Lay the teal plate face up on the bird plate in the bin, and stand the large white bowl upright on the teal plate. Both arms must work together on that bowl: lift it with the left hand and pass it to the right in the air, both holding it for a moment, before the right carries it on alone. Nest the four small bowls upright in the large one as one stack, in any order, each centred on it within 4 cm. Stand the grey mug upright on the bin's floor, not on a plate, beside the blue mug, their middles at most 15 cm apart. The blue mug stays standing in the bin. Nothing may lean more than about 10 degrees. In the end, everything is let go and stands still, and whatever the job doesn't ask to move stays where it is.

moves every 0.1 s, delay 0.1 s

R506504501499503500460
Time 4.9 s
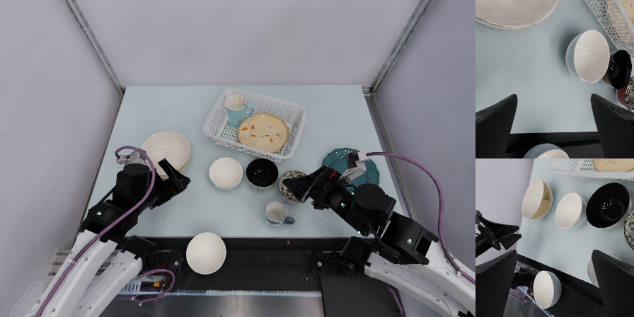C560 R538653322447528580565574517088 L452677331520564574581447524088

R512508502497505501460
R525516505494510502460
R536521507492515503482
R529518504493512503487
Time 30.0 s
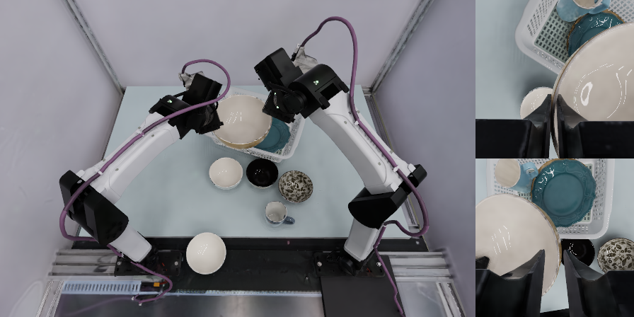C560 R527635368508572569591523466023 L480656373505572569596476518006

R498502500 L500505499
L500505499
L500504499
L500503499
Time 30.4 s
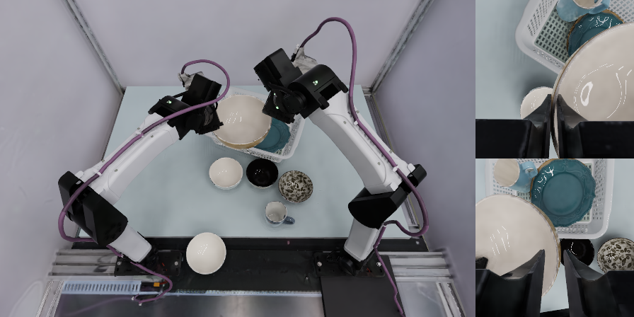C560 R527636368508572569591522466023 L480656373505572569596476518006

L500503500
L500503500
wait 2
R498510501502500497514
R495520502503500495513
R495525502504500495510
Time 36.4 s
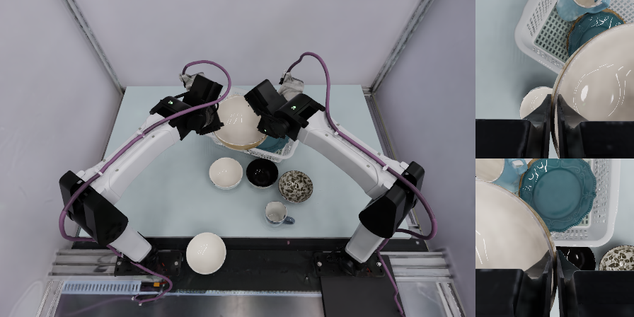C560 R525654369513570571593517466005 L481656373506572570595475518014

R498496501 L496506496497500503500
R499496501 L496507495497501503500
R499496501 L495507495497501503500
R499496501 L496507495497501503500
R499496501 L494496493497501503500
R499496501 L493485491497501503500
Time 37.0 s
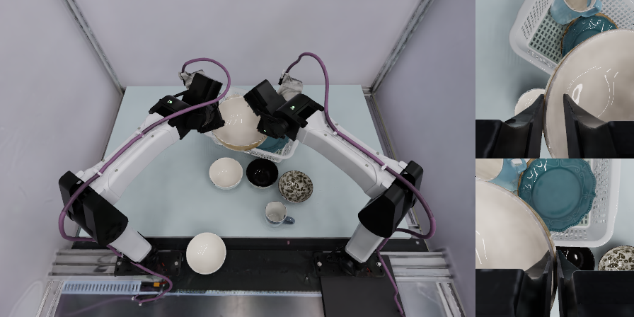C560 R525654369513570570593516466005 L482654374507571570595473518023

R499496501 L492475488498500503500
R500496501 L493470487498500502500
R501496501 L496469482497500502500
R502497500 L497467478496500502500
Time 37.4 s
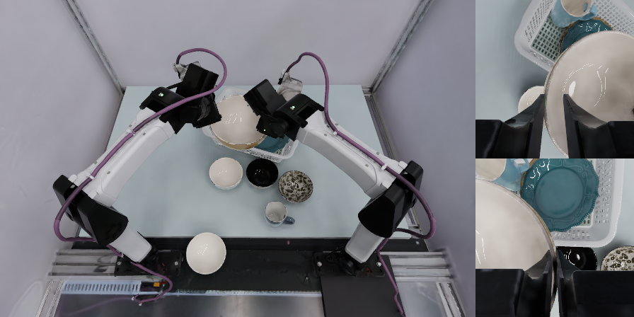C560 R524654369512570571593518467004 L480645372507570572595473517023

R502498499 L497482479495500504500
R507501504500507501496 L488502478491499507500
R512505509500512501496 L478518479489496509500
R519510516500520502496 L471516479489494509500
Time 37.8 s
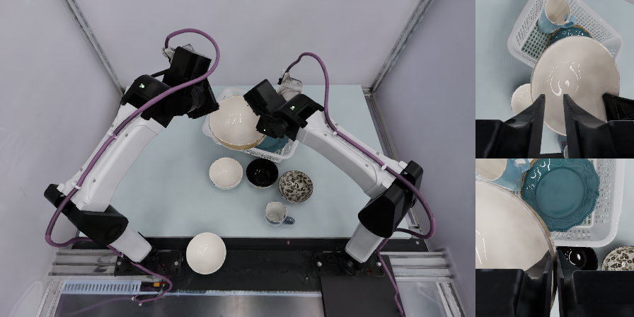C560 R524654369512570571592519466005 L481631369511566574593467515023

R525515522500526501496 L468507478492493508500
R531518527500531500496 L465504479494493507500
R535517529501534499496 L463504482495492506500
R536515527502534499496 L463507485495492507500
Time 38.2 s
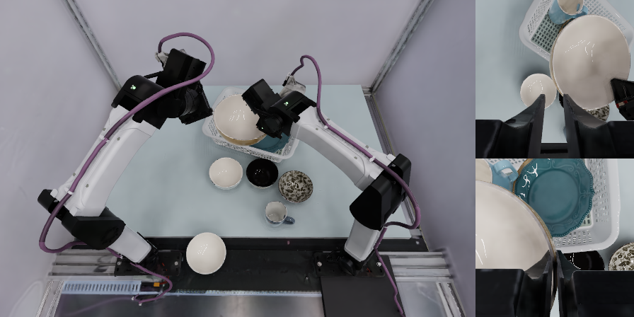C560 R527660374522572565584520450005 L476630364508569572593469519023

R536513524502534499496 L465512486494492507500
R535516520502533499496 L473519490493494508500
R533517516502531498496 L480523493492495509500
R531517511501527496496 L486523495492496509500
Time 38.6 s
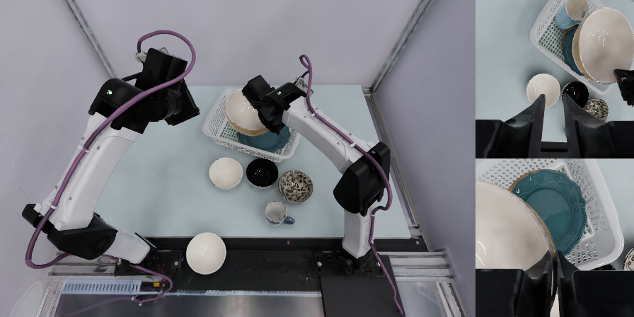C560 R532666381536574557566523428005 L469627361506567574592467523023

R528515506501520495496 L488522496493497509500
R524511503501514494496 L488522497493497509500
R523508501502510493496 L489522497493497508500
R522508500501508492496 L490519497494497507500
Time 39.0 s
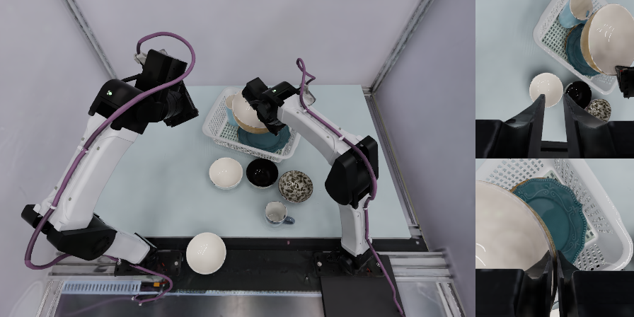C560 R534671383542576550553524419005 L468628360504569572592469524023

R522511500500507491496 L493513499495498505500
R523513500500507491496 L496508500497499503500
R523515500500507491496 L498504502
R523516501500507490496 L501502502
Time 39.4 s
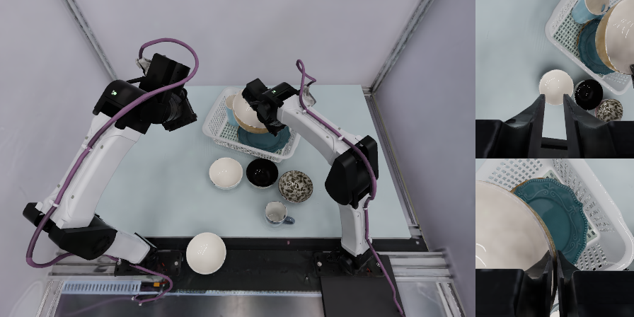C560 R534673383542576550551526418005 L466632359499572569593475527023

R523512501500506490496 L501501502
R522509501500506490496 L502499501
R522508502500505490496 L501499501
R523508501500505490496 L501498501
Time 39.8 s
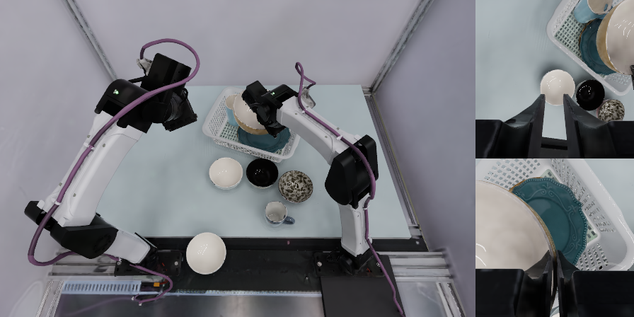C560 R535674383543576549550526417005 L466633359498573569593476528023

R523508501500505490496 L501499501
R523508500499505490496 L502499500
R522506500499505490496 L502498500
R518503499500504491496 L502498500
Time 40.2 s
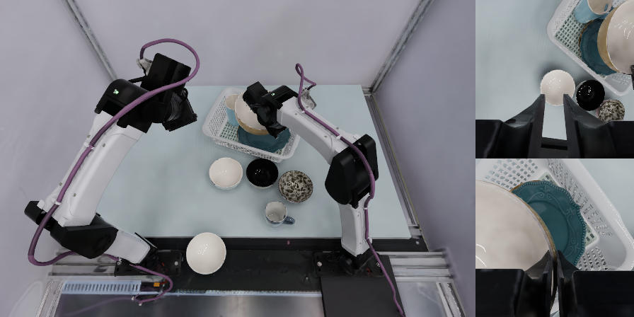C560 R536676383545575548549525416005 L465633359498573569593476528023

R513501498500502493496 L502498500
R508498496500501495496 L502498500
R503497496 L502498500
R501497497 L501498500
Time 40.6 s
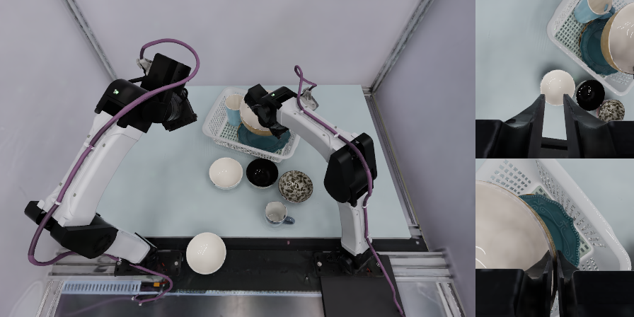C560 R540677384551572547548522415005 L465633359498573569593476528023

R500497499 L501498500
R500497500 L501498500
R499497500 L501499500
R499497500 L501498500
R499497500 L501499500
R499497501
R499497501
R499497501
R499497501
R499497501
R499509500499499502496
R498518500498499503496
R498523500497498503496
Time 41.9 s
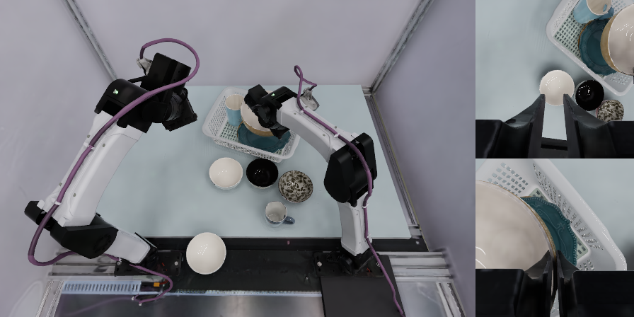C560 R541677383552572546547521414005 L466633360499573569593476528023

R497526499497498503496
R496524500498498504496
R495522501499498504496
R494520501499498504496
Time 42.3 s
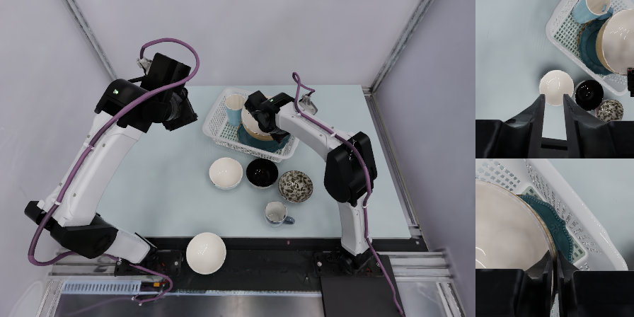C560 R542683383553572545548519414005 L466633360499572569593475528023

R494515501499498504496
R494514501499498504496
R494515500498498504496
R495517499498498504496
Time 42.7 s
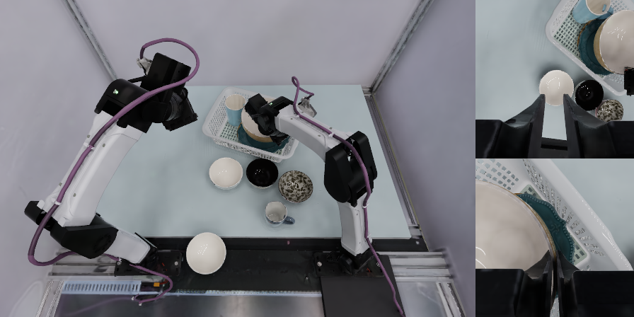C560 R541686383553572546547520414005 L466632360499572569593475528023

R496518499497498503496
R496516499497498503496
R495512499498498504496
R495511499498498504496
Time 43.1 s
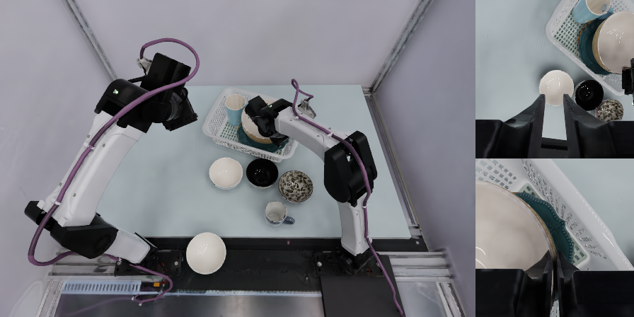C560 R541688383552572546547520414005 L466632360499572569593475528023

R496512498497498503496
R496510498497498503496
R496509498497498503496
R496509498497498503496
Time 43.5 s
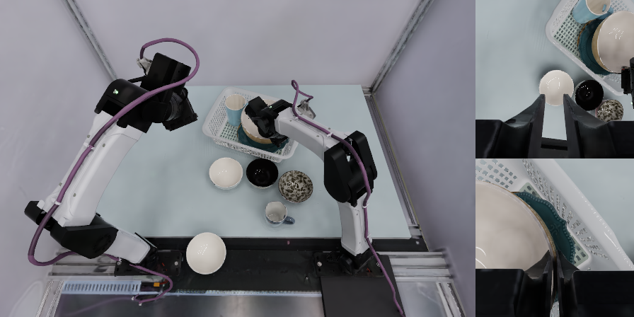C560 R541689383552572546548521415005 L466632360499572569593475528023

R496507498497498503496
R497504499
R498501500
hold
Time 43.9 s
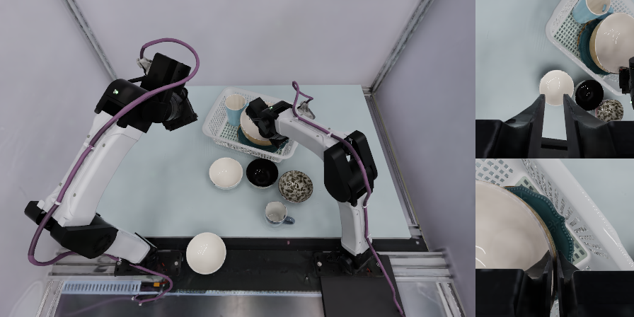C560 R540691383550574545548520415005 L466632360499572569593475527023

hold
hold
hold
R500500499500500500519
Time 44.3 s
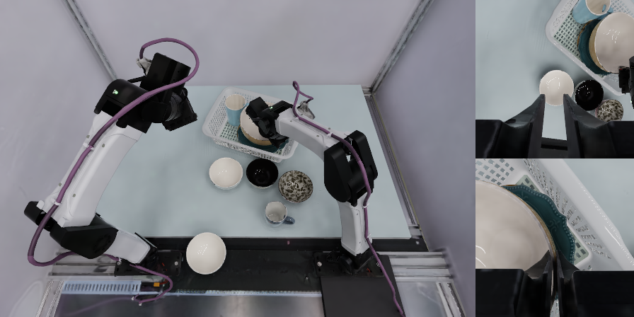C560 R540691383549574546548520415005 L466632360499572569593475527023

R500500499500500499519
R501501498499500499517
R506508490494499495500
R507513488492499494500
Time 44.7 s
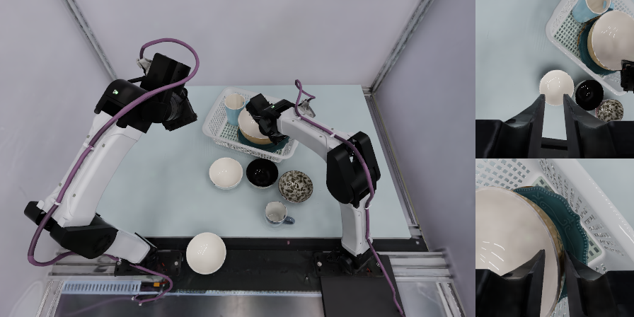C560 R538688386546573550546529416022 L466632360499572569593475527023

R507512488492499494500
R507512490493499495500
R505501489494499495500
R502489489495499496500
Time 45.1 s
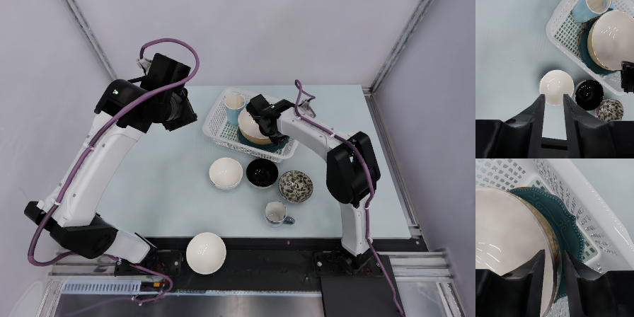C560 R539688385547573549547526415022 L466632360499572569593475527023

R499477488496499497500
R496467490
R489461487499498499500
R483458483498497498500
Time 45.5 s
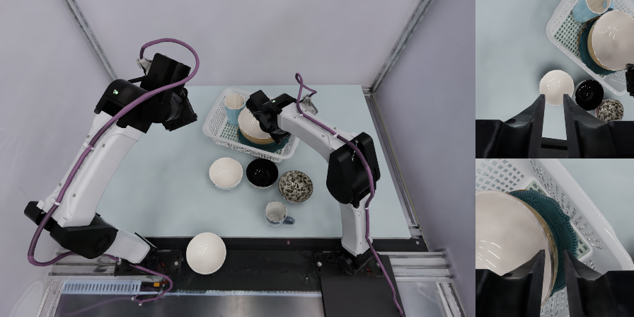C560 R540682383549574547547523415022 L466633360499572569593475527023

R480466479498490496500
R480477475498483493500
R485496473496478490500
R487498473496474490500
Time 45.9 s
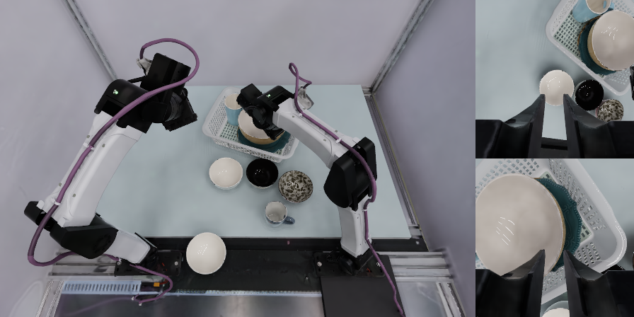C560 R533672378546572551556521420022 L466633360499572569593475527023

R485493479499473492500
R482492484501471493500
R479495486502471493500
R478499486501470493500
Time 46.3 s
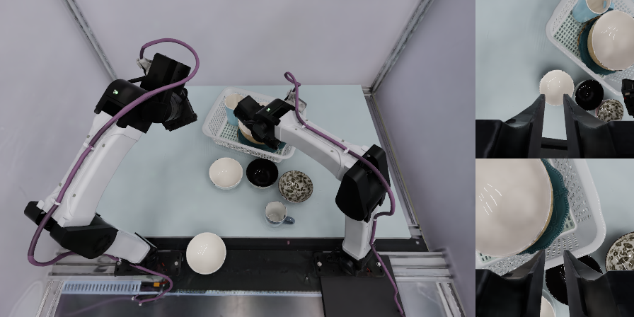C560 R531671370540571558575511435022 L466633360499572569593475527023

R478500487501470493500
R477501487501470493500
R477502486501469494500
R475503486501469495500
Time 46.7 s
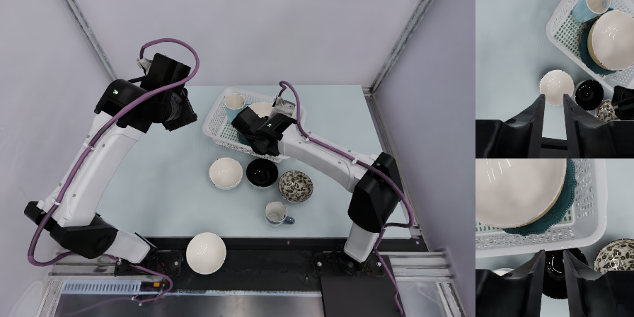C560 R527672366530568567590503457022 L466633360499572569593475527023

R474506485500468496500
R472506486499468496500
R472508485499468497500
R471509485499468497500
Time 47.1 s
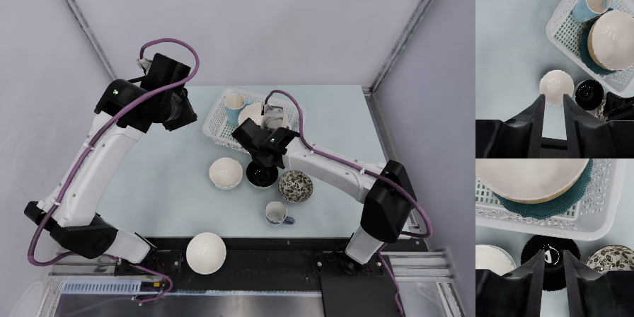C560 R523674361518567572598494482022 L466633360499572569593475527023

R472510484499467497500
R471509484499467497500
R470509484499467497500
R470510484499466497500
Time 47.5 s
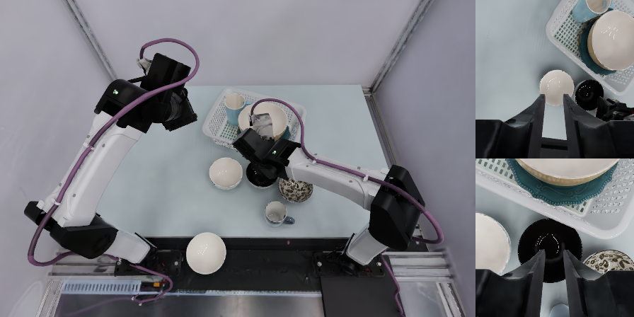C560 R519678357504568573599486508022 L466633360499572569593475527023

R470511483499466497500
R472510484499468498500
R474506487500474501500
R475504488500477502500
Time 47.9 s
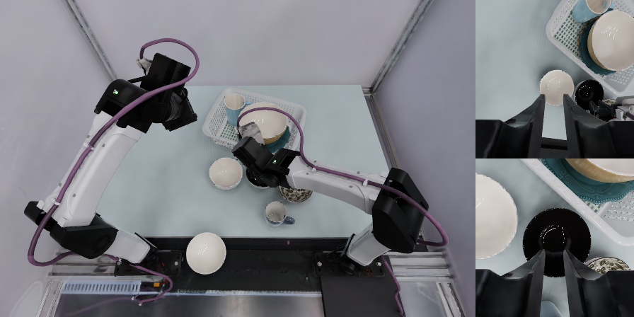C560 R515683353491570571592478533022 L466633360499572569593475527023

R477503489500479503500
R478502489500480503500
R479503489499481503500
R481501491500484503500
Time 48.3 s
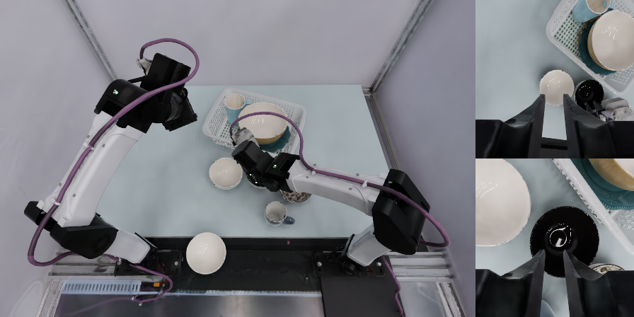C560 R513685351484572568585475547022 L466633360499572569593475527023

R481501491500485504500
R481502490500485503500
R481503489499485504500
R482500491499488504500
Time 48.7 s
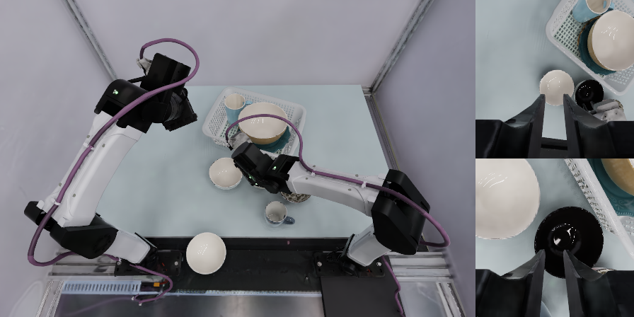C560 R511686349479572566580474554022 L466633360499572569593475527023

R484500493500490505500
R486499494500492506500
R486499494500493506500
R486498494500494506500
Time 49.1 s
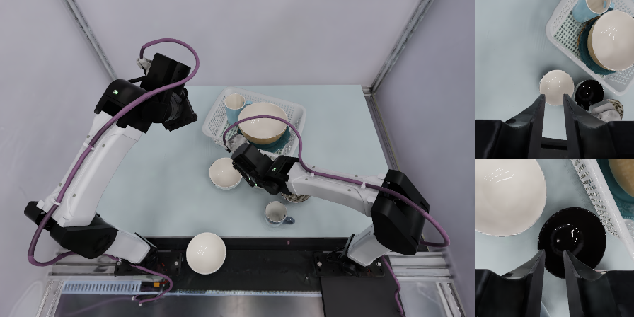C560 R510687349477573564577473558022 L466633360499572569593475527023

R486497495500494506500
R488497496500495506500
R491497497500496504500
R495498499500498503500
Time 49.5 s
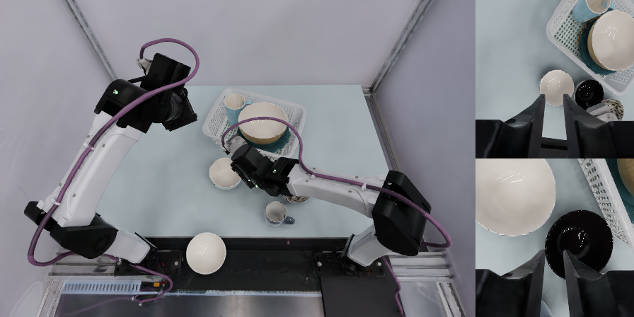C560 R508686347472572563575476561022 L466633360499572569593475527023

R497499500
hold
hold
R502501500
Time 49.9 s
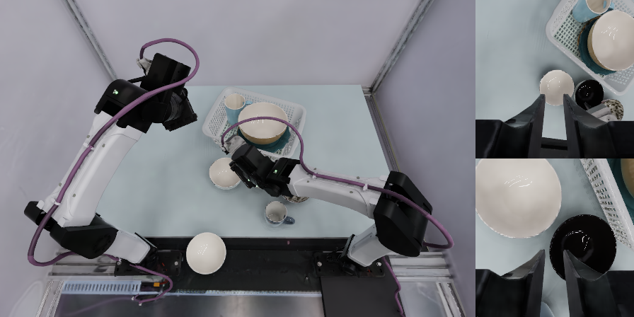C560 R506686347469571563575478562022 L466633360499572569593475527023

R502501500
R502501500
R502501500
R502501500
R502501500
R502501500
R503512500500501499510
R503521500500501499510
R503523501500501499507
R500521503
R496518506
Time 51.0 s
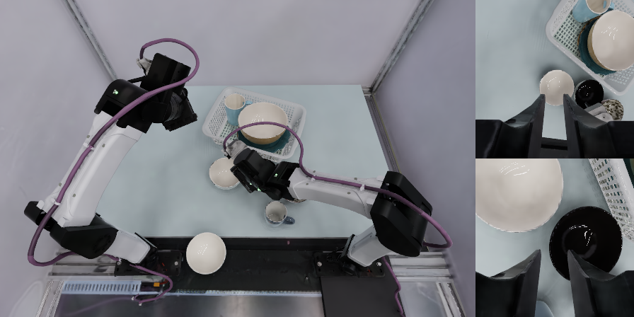C560 R508690346470573562574477563032 L466633360499572569593475527023

R497520506
R498519505
R499517505
R498515506
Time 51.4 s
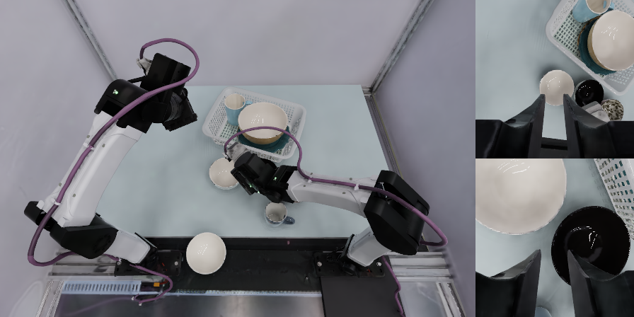C560 R508694346470572562575477563032 L466633360499572569593475527023

R499515506
R500517506
R501518505
R500515505
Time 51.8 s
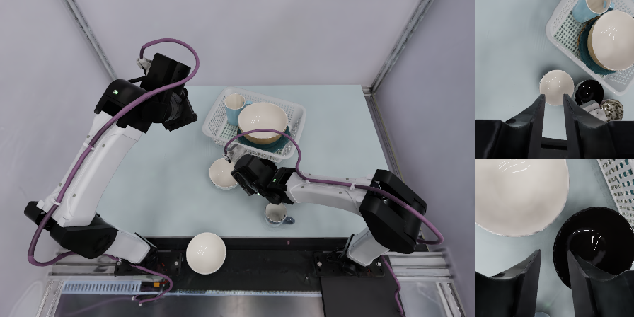C560 R508697346469572563575478562032 L466633360499572569593475527023

R499512505
R499509505
R499508505
R500508504
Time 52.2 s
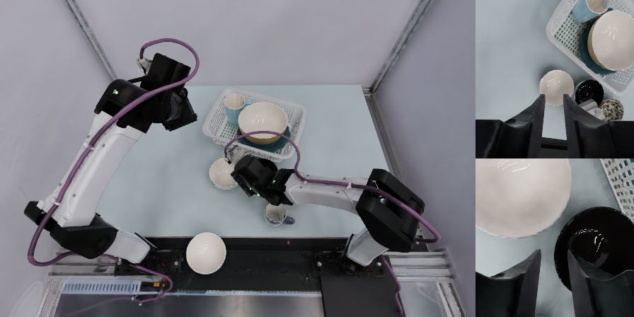C560 R507698346469571563575478562032 L466633360499572569593475527023

R500508504
R501507503
R501504503
R501500502
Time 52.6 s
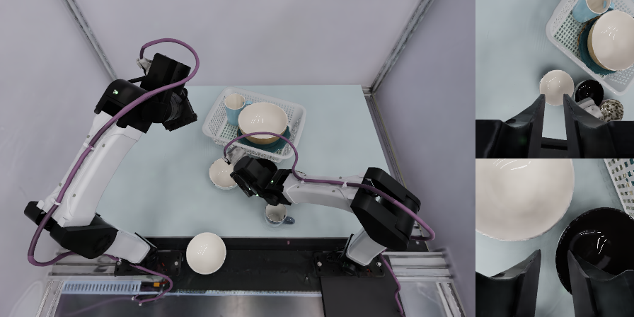C560 R507700347470572562575477563032 L466633360499572569593475527023

R501499502
hold
hold
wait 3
R500500500500500500468 L501500500500500500507
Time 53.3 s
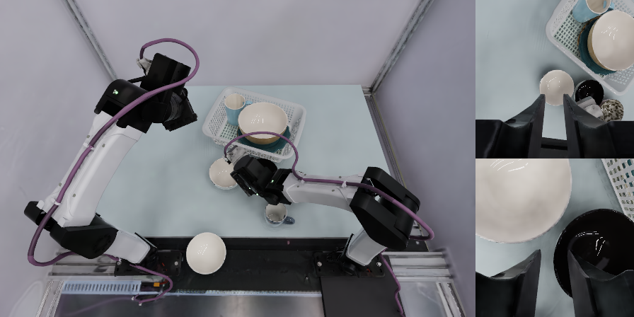C560 R507700347470572563575477562032 L466633360499572569593475527023

R500500499500500500468 L500500500500500500507
R500500499500500500479 L500500500500500500505
hold
hold
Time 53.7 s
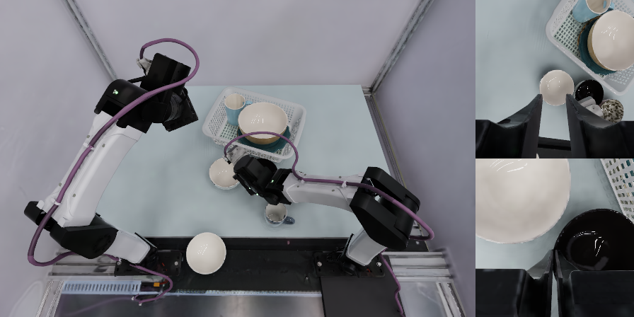C560 R507700348470572563575477562003 L466633360499572569593475527029

hold
R498493493
R496486488
R496477485
R494469482
R493454486
R492440495501501504498
